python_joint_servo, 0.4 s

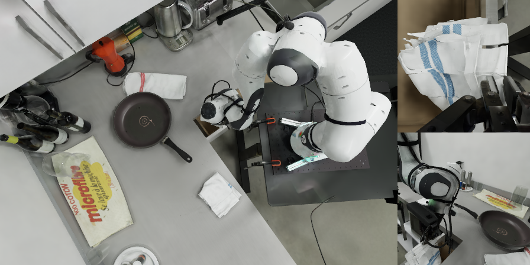R joints -46 48 17 -131 -60 147 -5, 325 -169 257, -35 -9 -93, -50 86 10, 14. Camera 500 114 1448, -1 -19 -98, -100 7 0
arm.servo_j([-0.805, 0.832, 0.292, -2.278, -1.042, 2.573, -0.091])
arm.gripper.move(0.014)

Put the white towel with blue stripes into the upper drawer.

arm.servo_j([-0.624, 1.010, 0.109, -2.109, -1.334, 2.690, 0.214])
arm.gripper.move(0.000)
